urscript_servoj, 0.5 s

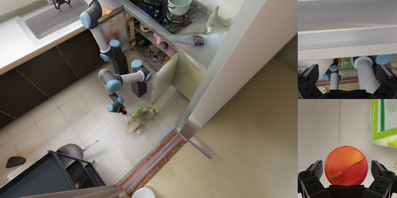R joints -182 -32 121 -152 -91 -181, -345 -308 -325, 46 0 -89, 0 -100 0, 73. L joints -255 -76 39 -26 -86 17, -247 527 496, 5 -46 -89, 100 -4 8, 85. Camera -623 -1073 1486, 30 33 -89, 75 -66 0
servoj([-3.1712, -0.5505, 2.1111, -2.6558, -1.5861, -3.1672]) # right
rq_move(35) # right
servoj([-4.4482, -1.3298, 0.6835, -0.4511, -1.5017, 0.3021]) # left
rq_move(0) # left

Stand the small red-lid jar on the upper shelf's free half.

servoj([-3.1681, -0.4117, 1.7804, -2.0660, -1.5915, -3.1575]) # right
rq_move(34) # right
